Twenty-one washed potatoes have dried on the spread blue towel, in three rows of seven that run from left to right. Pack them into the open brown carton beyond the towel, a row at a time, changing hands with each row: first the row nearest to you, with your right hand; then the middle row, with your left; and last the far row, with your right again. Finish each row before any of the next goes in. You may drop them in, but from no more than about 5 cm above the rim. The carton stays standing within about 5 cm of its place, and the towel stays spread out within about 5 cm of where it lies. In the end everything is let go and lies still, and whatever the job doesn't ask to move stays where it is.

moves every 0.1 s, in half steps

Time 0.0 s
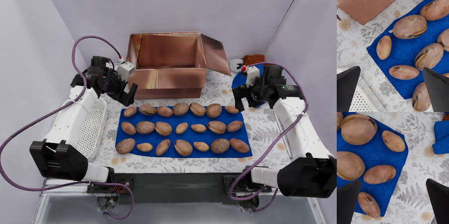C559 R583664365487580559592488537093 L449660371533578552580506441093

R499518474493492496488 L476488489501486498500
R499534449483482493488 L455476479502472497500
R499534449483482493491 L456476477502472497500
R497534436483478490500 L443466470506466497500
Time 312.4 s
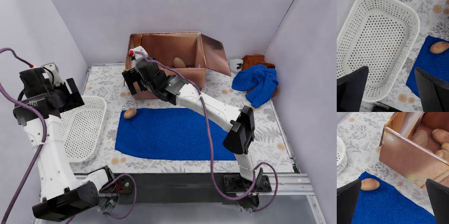C559 R465644380448541575582499558092 L402638346471568567592501540069

R457628475488510489500
R454636476488510489500
R457636478488510489500
R457636478490510490500
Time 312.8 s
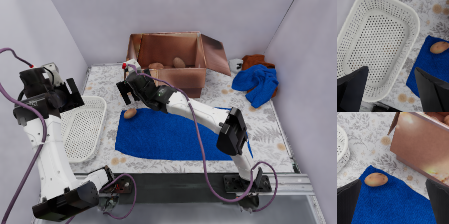C559 R459656375451545574583499556092 L402638346471568567592501540069

R458634476491510492500
R463630476491510492500
R465630477491510492500
R469624482493508492500
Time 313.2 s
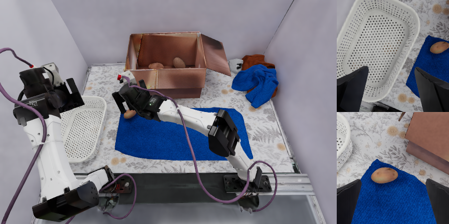C559 R452668371453549574584500554092 L402638346471568567592501540069

R474616485495508493500
R481600489495508493500
R486590492497508494500
R491584492497506494500
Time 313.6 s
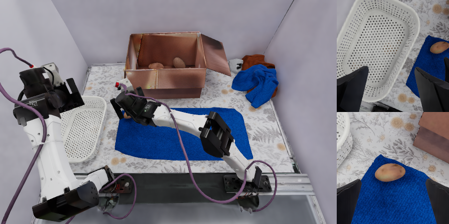C559 R449677369455550574586500552092 L402638346471568567592501540069

R491578495497506494500
R492574493497504494500
R494576494497504494500
R494574494498504492500
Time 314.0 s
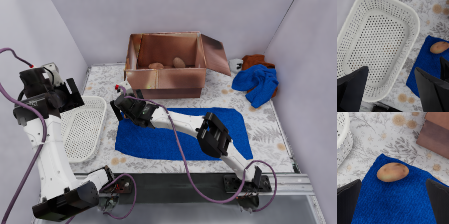C559 R447680369455550574586502551092 L402638346471568567592501540069

R495572493498504492500
R495574493496504491500
R497568494498502492500
R499560495498502492500
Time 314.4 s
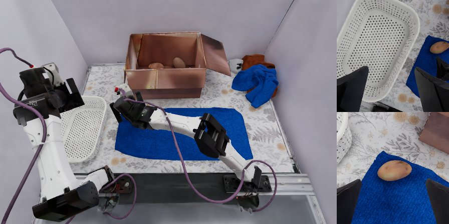C559 R447683368456551574586501550092 L402638346471568567592501540069

R499552497500502493500
R501548498500502493500
R502550497500502493500
R502550497498502492500
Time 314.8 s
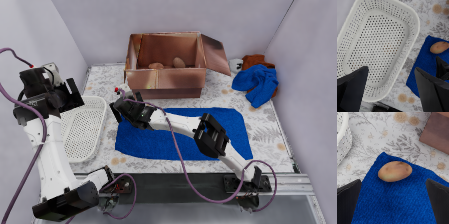C559 R446684368456550574587501550092 L402638346471568567592501540069

R503548495498502492500
R505542496497502494500
R505524499
R504508500
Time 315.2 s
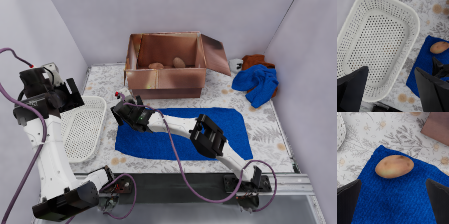C559 R447690367458553574587499550092 L402638346471568567592501540069

R502494501
R501494503
R502494501
R502494501
R502494501
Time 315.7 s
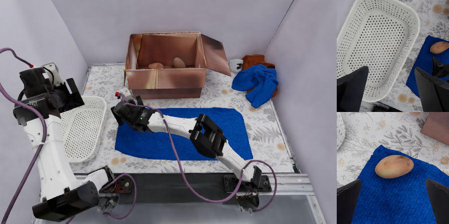C559 R447690367459553574587499549092 L402638346471568567592501540069

R502494501
R500492500
R499492502
R499492502
R499492502
R499492502
R500492500
R498492499
R498492499
R498492499
R499492502
R494512510
R488532521
R481550528
R476568534
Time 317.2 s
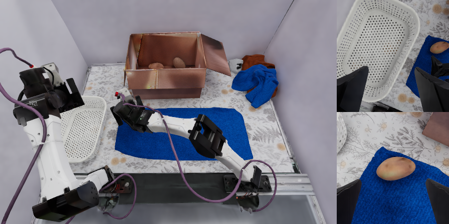C559 R446691368458552574587500549092 L402638346471568567592501540069

R478582538
R484582539
R487568539
R485554535
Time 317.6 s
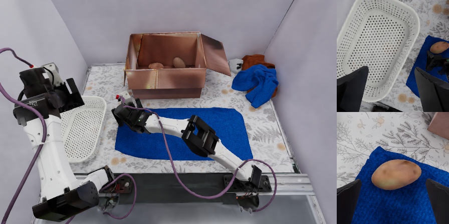C559 R443702372460553575588499548092 L402638346471568567592501540069

R485542530
R485540526
R491534520
R493530517
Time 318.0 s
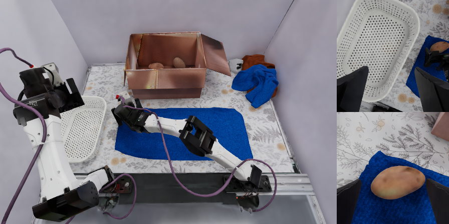C559 R442704374459552575588500548092 L402638346471568567592501540069

R497526514
R497522512
R497524512
R497524512
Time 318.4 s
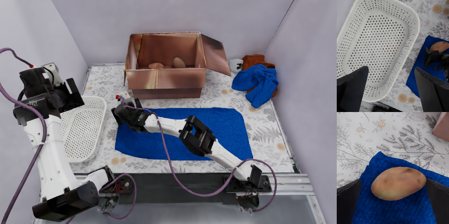C559 R441704374458552575587500548092 L402638346471568567592501540069

R498524511
R500518507
R499506502499498497460
R497496498500498500460
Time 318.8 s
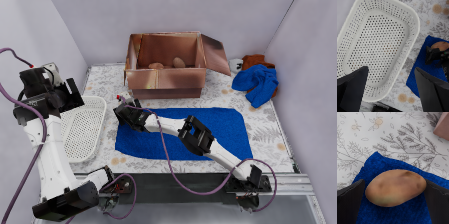C559 R441708376458553574587500550078 L402638346471568567592501540069

R499496497500500500460
R502500497501500498460
R502500497501500498460
R502500497500500500460
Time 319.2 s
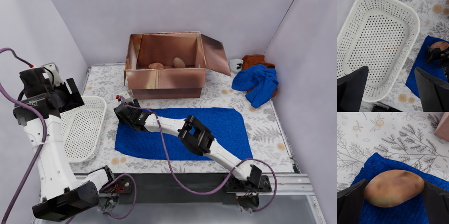C559 R441707376458553574587500550074 L402638346471568567592501540069

R504476498
R506454497502502501490
R514416496505502503490
R520374498507502504490
R532334497510504506490
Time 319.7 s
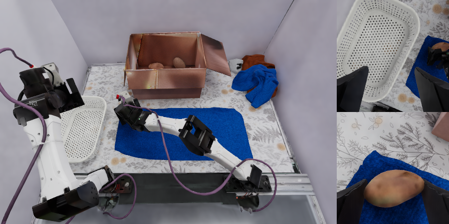C559 R443704375459554573586498550074 L402638346471568567592501540069

R525342501511504509490
R533330503513504510490
R545340505512506507490
R562346508511506502490
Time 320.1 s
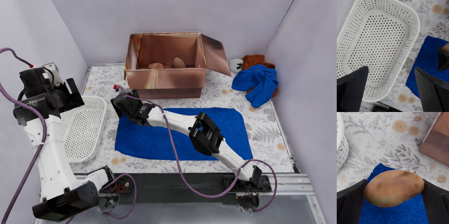C559 R443685375455548575586501551074 L402638346471568567592501540069

R576340516512508503490
R563370518511508502490
R567368520511508504490
R569370528513506505490
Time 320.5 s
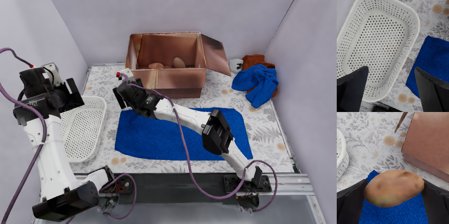C559 R451666377456544578587500549074 L402638346471568567592501540069

R579362536513504505490
R589344549516504509490
R570370535513502510490
R567370536514500512490
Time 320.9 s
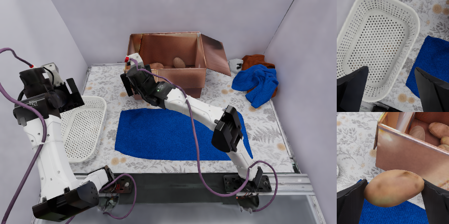C559 R462652386458539582589498546074 L402638346471568567592501540069

R565376544514496512490
R571372557515494513490
R578374570516496516490
R575378571518496517490
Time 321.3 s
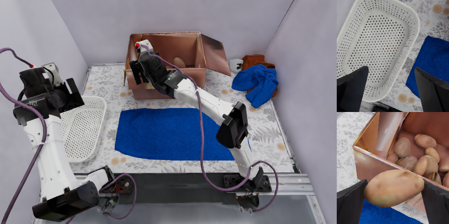C559 R470645394458537583589498546074 L402638346471568567592501540069

R563388559518494517490
R547408555516490516490
R539422557516490516490
R536432558516490516490
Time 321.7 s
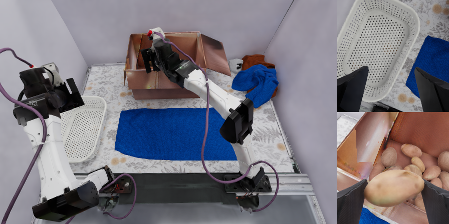C559 R482639407457533584589500545074 L402638346471568567592501540069

R530454561515492513490
R520478558512492511490
R510492552511490509490
R499498541509490508490
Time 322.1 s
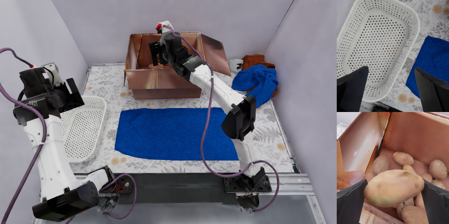C559 R488639416456530584589501546074 L402638346471568567592501540069

R497498533508492507490
R496492528509492508490
R498486524509494508490
R499484522509494508490
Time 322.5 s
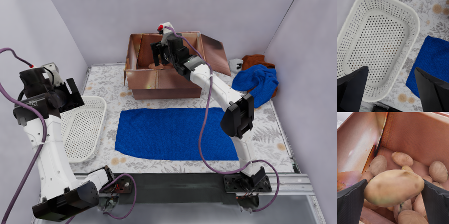C559 R488642419454530583588501548074 L402638346471568567592501540069

R499486522508496507490
R499488522508496507490
R500490521508496507490
R500486521508496507490
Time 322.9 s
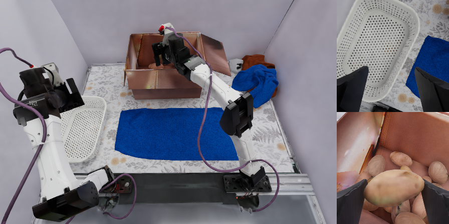C559 R489644421454531583588501548074 L402638346471568567592501540069

R498478515509496508490
R497478512509498508520
R494478510509498505520
R493478508509498505519
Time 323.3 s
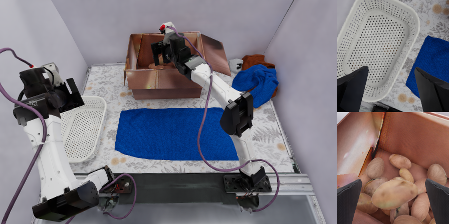C559 R489643422453529583587501549091 L402638346471568567592501540069

R494484506507498504500
R494488506504498505500
R495490504
R498496503
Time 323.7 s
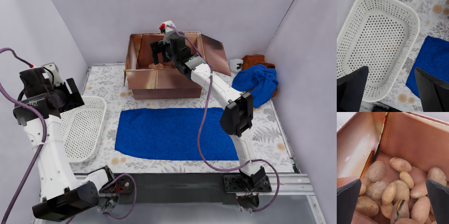C559 R489642423452526584587501549092 L402638346471568567592501540069

hold
hold
hold
hold
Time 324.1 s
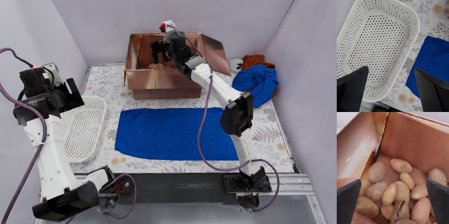C559 R489641423452526584587502550092 L402638346471568567592501540069

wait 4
R520488481495500497500
R540476463491500495500
R550470453491500492500
R565456436489500491500
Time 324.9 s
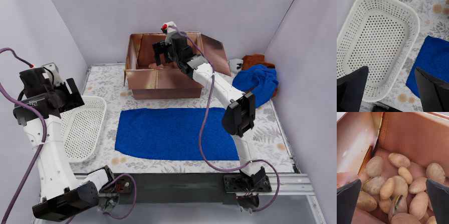C559 R492643422453531583587501549092 L402638346471568567592501540069

R572436426491500492500
R576432417490500494500
R558454434490500494500
R559470433489500491500
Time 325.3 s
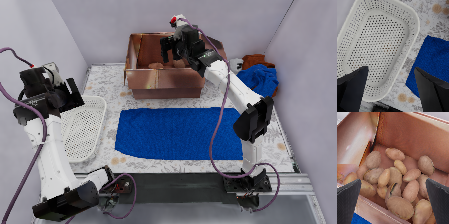C559 R501631414453532583587502549092 L402638346471568567592501540069

R559484433485500489500
R570492422482500487500
R557488436485500489500
R560476431489500491500
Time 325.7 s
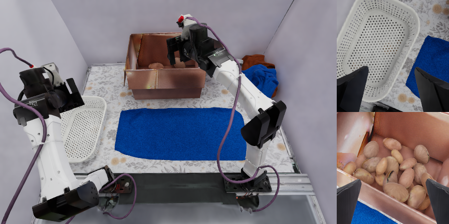C559 R508629407455537581588502548092 L402638346471568567592501540069

R563476426489498491500
R570482418485498489500
R577480415487500490500
R572480419490500490500
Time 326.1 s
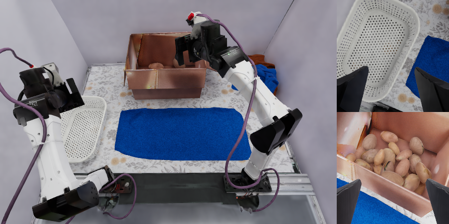C559 R517623399456541580588502547092 L402638346471568567592501540069

R562490425490498490500
R546500439489498491500
R539510448487498490500
R534516453487498490500
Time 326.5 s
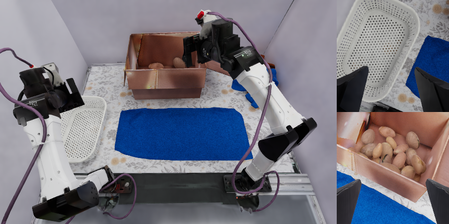C559 R523620392457542580588502547092 L402638346471568567592501540069

R532518456489498491500
R529510457491498492500
R528506459492498493500
R527502460494498494500
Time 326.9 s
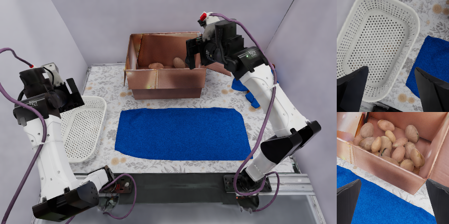C559 R525620390457545578588501547092 L402638346471568567592501540069

R526504462494498494500
R526502462494500494500
R522506466494500494500
R517510471494498494500
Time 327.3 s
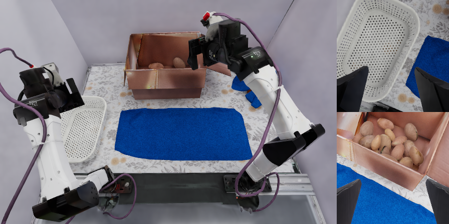C559 R527619388458545578588501547092 L402638346471568567592501540069

R515512474496498495500
R514512476496498495500
R513510477496500495500
R512506479
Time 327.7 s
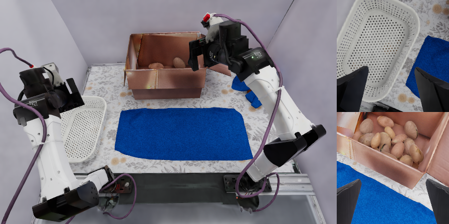C559 R528619386458547578588501547092 L402638346471568567592501540069

R511506481
R508506486
R504506493
R500506500
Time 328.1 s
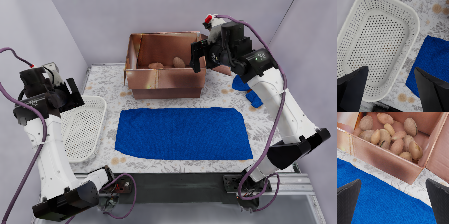C559 R530619384458547577588501547092 L402638346471568567592501540069

R498506503
R498506503
R498504503
R498504503
R498504503
R498504503
R496504502
R496504502
R496504502
R498504503
R496502502
R498502503
R498502503
hold
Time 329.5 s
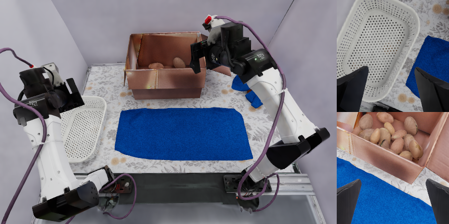C559 R529620384458548577588501547092 L402638346471568567592501540069

hold
hold
hold
hold
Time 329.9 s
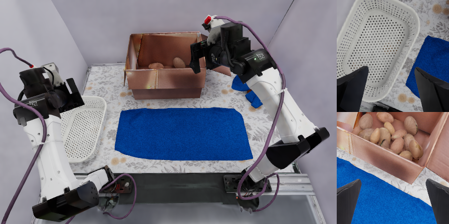C559 R529620384458548577588501547092 L402638346471568567592501540069

hold
hold
hold
hold
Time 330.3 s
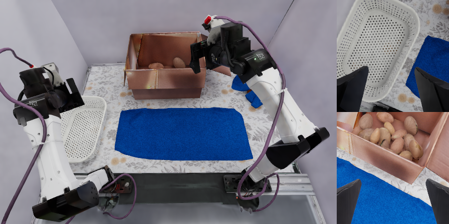C559 R529620384458548577588501547092 L402638346471568567592501540069

hold
hold
hold
hold
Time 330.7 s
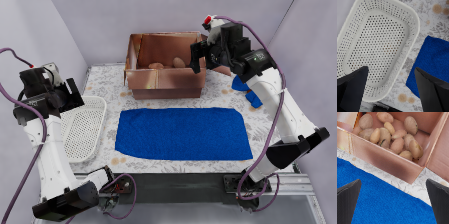C559 R529620384458548577588501547092 L402638346471568567592501540069

done
